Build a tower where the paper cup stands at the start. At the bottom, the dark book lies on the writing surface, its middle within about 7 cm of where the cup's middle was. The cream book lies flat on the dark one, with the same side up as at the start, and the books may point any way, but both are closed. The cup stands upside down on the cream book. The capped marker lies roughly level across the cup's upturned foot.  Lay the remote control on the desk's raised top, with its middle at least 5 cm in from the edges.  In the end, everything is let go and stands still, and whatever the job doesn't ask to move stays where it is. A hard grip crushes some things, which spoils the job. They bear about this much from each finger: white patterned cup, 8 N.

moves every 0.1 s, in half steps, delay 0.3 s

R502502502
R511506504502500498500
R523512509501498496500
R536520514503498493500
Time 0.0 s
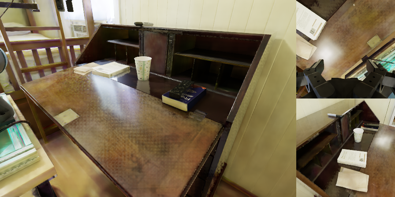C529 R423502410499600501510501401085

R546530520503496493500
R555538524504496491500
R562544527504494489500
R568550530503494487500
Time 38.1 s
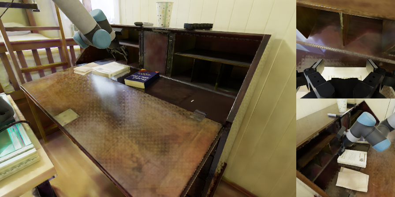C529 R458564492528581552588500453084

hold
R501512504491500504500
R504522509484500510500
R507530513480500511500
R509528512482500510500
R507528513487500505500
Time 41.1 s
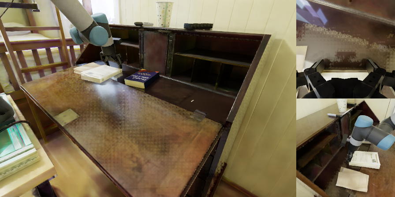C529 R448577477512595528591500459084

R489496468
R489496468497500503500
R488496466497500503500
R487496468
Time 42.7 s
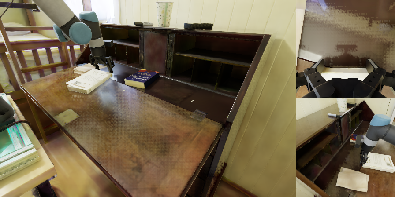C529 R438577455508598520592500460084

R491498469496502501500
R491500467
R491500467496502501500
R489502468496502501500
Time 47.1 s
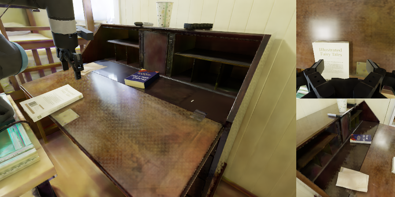C529 R426556388487598515576519438084

R502494500
hold
hold
hold
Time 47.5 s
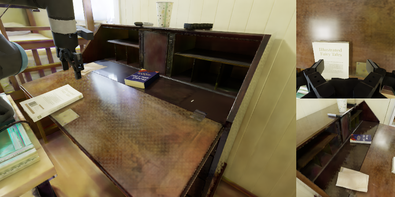C529 R426556388488598514577519439084

hold
R500506492501500504500
R499524469502500516500
R496550439505498532500
R484568413510498545500
R469576400521496555500
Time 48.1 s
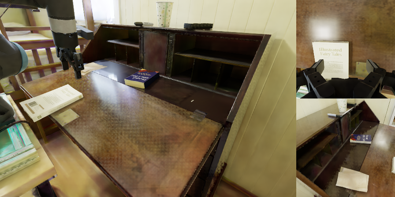C529 R426556388487598514577519439084

R452574398534498560500
R438566409548498559500
R431550423559502550500
R431534442565506541500
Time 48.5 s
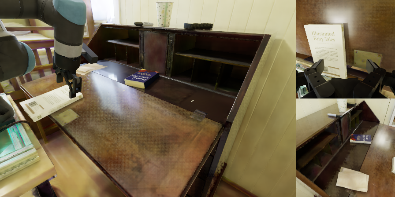C529 R423568372459589522568546443084

R439520458562510529500
R451510474552510521500
R470504486535506510500
R487502495515502505500
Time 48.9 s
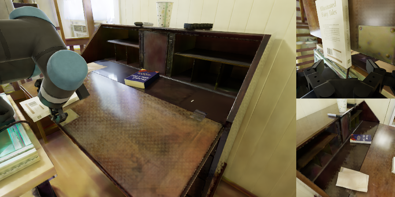C529 R413576360438563546550577462084

hold
hold
hold
hold
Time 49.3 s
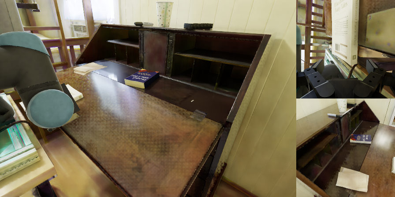C529 R406577356435544563541589481084

R493508506502500500482
R486516511502500500482
R483522516500500500482
R483522516
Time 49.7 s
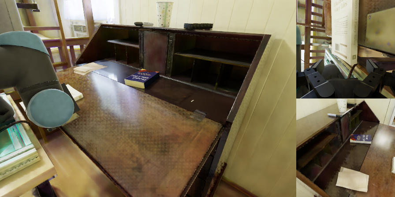C529 R406578356435544562541589480084

R483522516
R481522517
R481520517
R480518519
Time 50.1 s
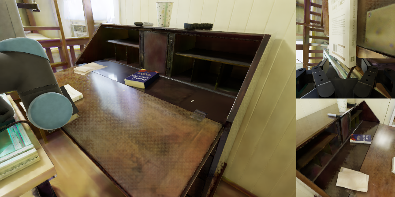C529 R404581359435544562542589480066

R480516519
R478514521
R480514521
R478512521
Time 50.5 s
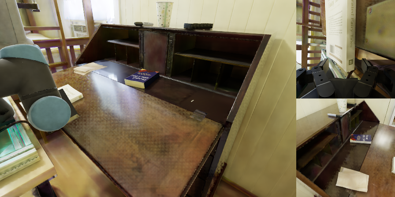C529 R401584361435544562542589480066

R478514521
R478514521
R486498511505500505470
R493480504510498510470
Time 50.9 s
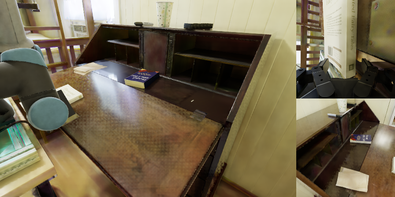C529 R397587365435544562542589480066

R499466496514498515471
R499466496512498516487
R499466494511498514500
R499468494511496514500
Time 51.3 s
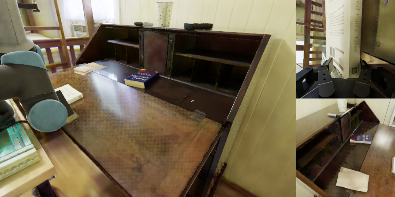C529 R395586367434539564538591484042

R499478496508498508464
R500490498503500505464
R527472500494510508465
R554448502485518516478
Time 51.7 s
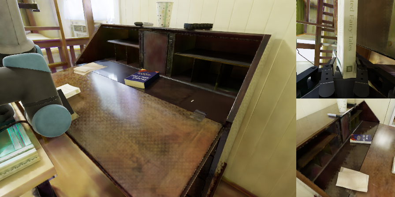C529 R394580366430529565530595491036

R579428505483526516478
R580428509489526513478
R583426512495528507490
R584426516499530504490
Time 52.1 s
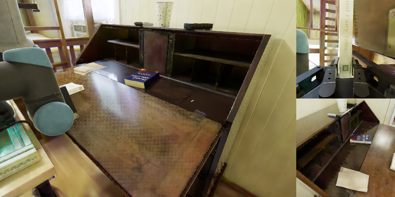C529 R399575366431527568525596487022

R586428517500532502490
R588428517502532502490
R587428515502532502490
R586426515502532502490
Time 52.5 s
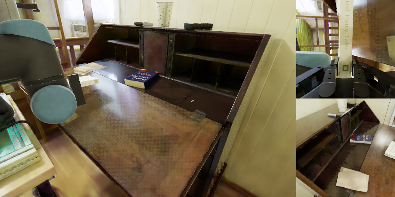C529 R413562368442526577516596479022

R586426515500532502490
R586426517500532502490
R556454512500520500490
R526480504500508500490
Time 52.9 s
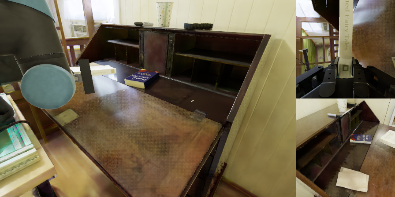C529 R429550370459525588511597478022

R502498500
hold
hold
hold
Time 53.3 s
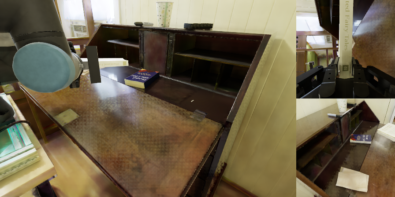C529 R439541373471524593507597477022

hold
R508504506498502500490
R527520527494506499490
R553540554488510501490
R576554583486516501490
R588558609486520501490
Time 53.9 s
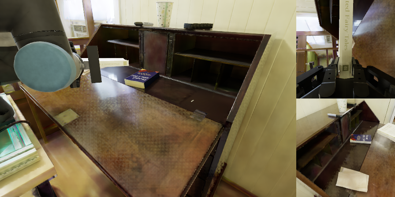C529 R440541373471525593507597476022

R591550631492522500490
R587534646498522498490
R572516654506520499490
R551498651512516497490
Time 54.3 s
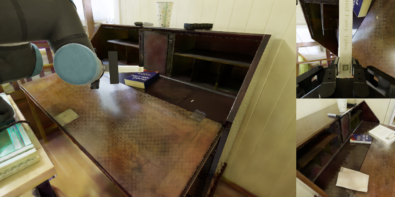C529 R454550388481533592504594467022

R531486637516512498490
R514480608515508501490
R503486569511504502490
R499494531
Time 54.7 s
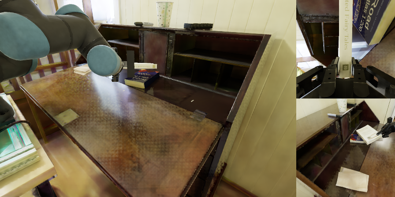C529 R467552415492530595502595470022

R497502507
hold
hold
hold
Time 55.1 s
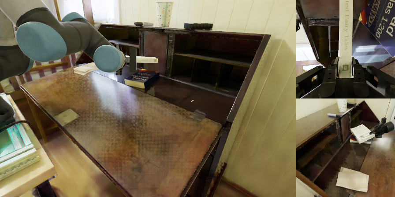C529 R468549427495524597501597476022

R502512508498512500490
R505520513496524501490
R504526520494532501490
R507522515494526501490
R503516514496522501490
R501518514498520500490
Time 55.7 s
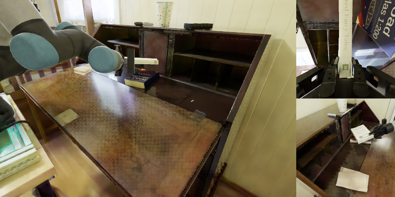C529 R469551428501526597500597474022

R501522514498520500490
R500530510498514502490
R499532506498508502490
R498530502496502501528
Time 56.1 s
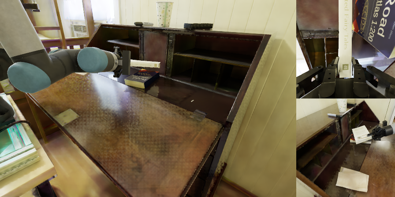C529 R470555430517528594496596472022

R498528502492502502528
R500524500488500503528
R500526500488500503519
R500526500488500503506
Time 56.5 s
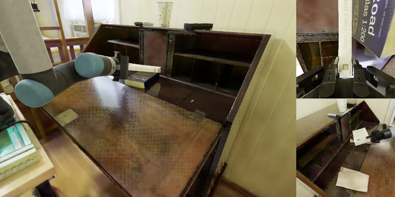C529 R470560431521530593493595471027

R500526502490500502500
R502526502488500503500
R502526502488500501500
R500514490492500500500
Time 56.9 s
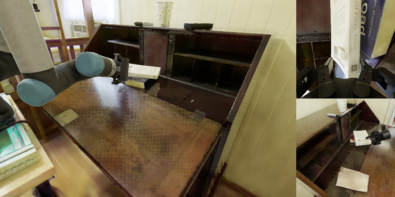C529 R470565431521537591491593464050

R496500480
R495492470
R493492471
R493492471
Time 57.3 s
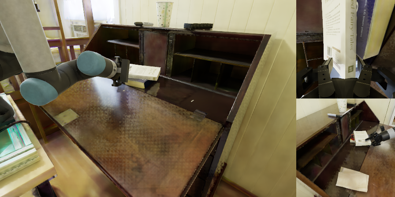C529 R469568431520542588490591459050

R494490473
R494476473500500500534
R494464473500500500534
R494430475500500500534
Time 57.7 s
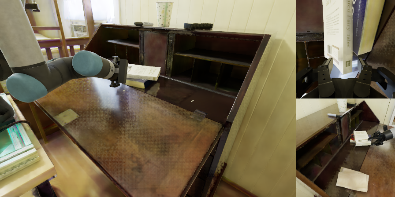C529 R468567426520542588490591459050

R495406477500500500521
R497426486500500498507
R501466494
hold
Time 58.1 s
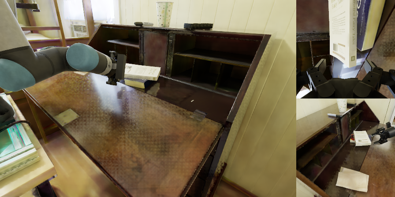C529 R467559421520542588490591459081

hold
hold
R515484511497502486500
R528468524491504471500
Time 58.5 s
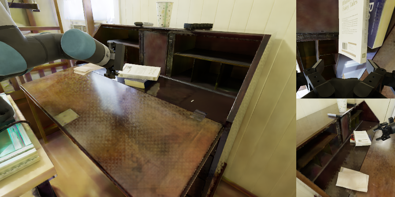C529 R467552420520542588491591459085

R537458535487506460500
R537458535487506460500
R536460533487506460500
R536458533487506462500
R536458533487506460500
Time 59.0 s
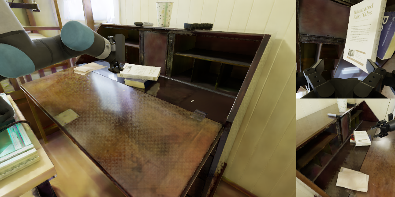C529 R472547424530543585506589454085

R539458534487506460500
R539458534489506459500
R539458534489506461500
R538458532489506461500
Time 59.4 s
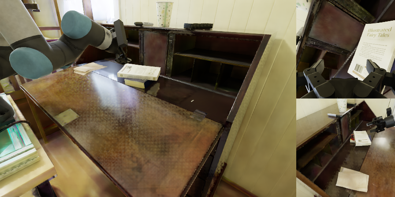C529 R478539430544540581525581446085

R538458532487506460500
R537458535487506460500
R537458535487506460500
R537458535487506460500
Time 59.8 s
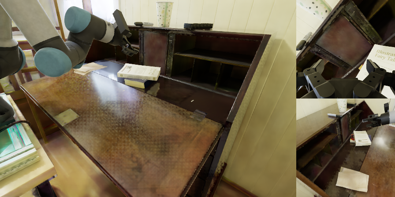C529 R485531436556533576542568440085

R539456534487506460500
R539456534487506460500
R539458534487506460500
R536458533486506458500
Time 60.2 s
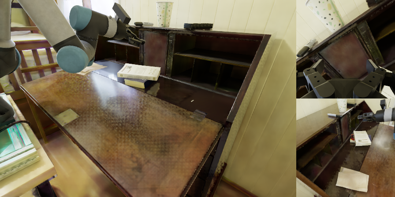C529 R492523442566524571555550433085

R537458535486506458500
R537456535487506460500
R537458535487506460500
R536458533487506460500
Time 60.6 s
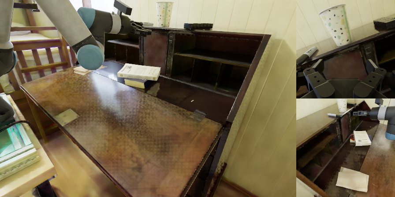C529 R498515448573512567562529427085

R536458533489506459500
R523472521492504475500
R510490510497502488500
hold
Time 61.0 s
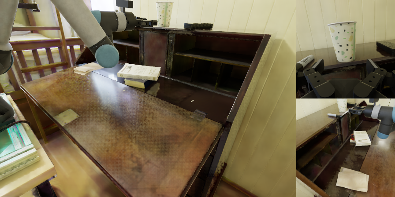C529 R505507454577498564564507424085

hold
hold
hold
R508500508498500502500
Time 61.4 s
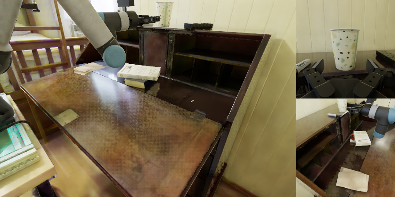C529 R507505456577493563564500423085

R518500516497500505500
R523500521495500505500
R523500521495500505500
R523500521495500505500
R525502521
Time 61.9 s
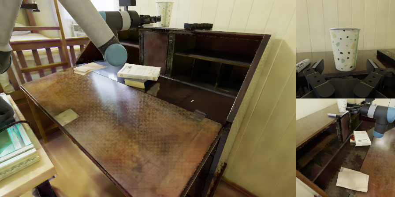C529 R509505458577495563564500423085

R525502521497500503500
R525502519
R523502521
R525502519
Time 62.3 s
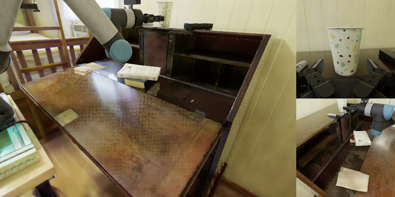C529 R513505461577499564564500423085

R525502521
R525500519
R525502521
R525502521
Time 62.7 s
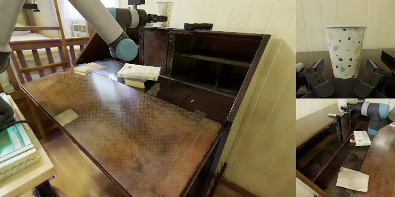C529 R517505465577499564564500423085

R525504521
R523502519
R520502516
R520502516
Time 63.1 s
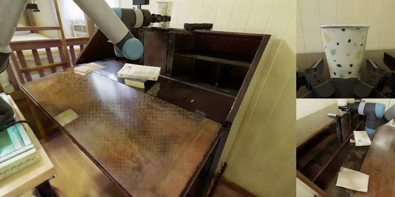C529 R522505469577499564564500423085

R512502509498500502490
R507502505498500502490
R500490500500500500490
R500476500
